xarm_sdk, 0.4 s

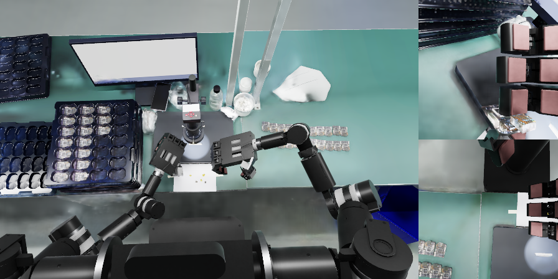R 373 -190 230, -79 30 -54, 61 45 -65, 74, tips -30 89 165, -12 167 191, -17 191 168, -15 210 139. L 521 94 40, 23 -68 -70, -96 -28 -4, 0, tips -14 -101 156, -23 -89 112, -30 -107 88, -29 -126 64. Camera 60 -48 1466, 34 -2 -94, -4 -100 1
right.set_servo_cartesian([372.6, -190.2, 230.1, -129.9, -32.5, 93.7])
right.set_gripper_position(540)
right.move_thumb(-29.8, 88.7, 164.6)
right.move_index(-11.6, 166.7, 191.1)
right.move_middle(-16.9, 191.1, 167.7)
right.move_ring(-14.9, 210.2, 139.1)
left.set_servo_cartesian([521.0, 94.4, 39.8, -177.0, -45.7, -75.6])
left.set_gripper_position(0)
left.move_thumb(-14.0, -100.7, 156.0)
left.move_index(-22.7, -88.8, 112.1)
left.move_middle(-29.5, -106.7, 88.4)
left.move_ring(-28.7, -125.6, 64.4)

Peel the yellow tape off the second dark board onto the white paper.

right.set_servo_cartesian([372.7, -190.0, 230.0, -129.9, -32.6, 93.6])
right.move_thumb(-29.9, 88.6, 164.6)
right.move_index(-11.0, 167.2, 191.5)
right.move_middle(-17.1, 190.9, 167.5)
right.move_ring(-14.4, 210.7, 139.5)
left.set_servo_cartesian([531.5, 92.5, 37.3, -176.9, -45.8, -75.6])
left.move_thumb(-14.7, -100.5, 156.1)
left.move_index(-22.3, -88.9, 112.2)
left.move_middle(-28.8, -106.3, 88.0)
left.move_ring(-28.6, -125.8, 64.6)
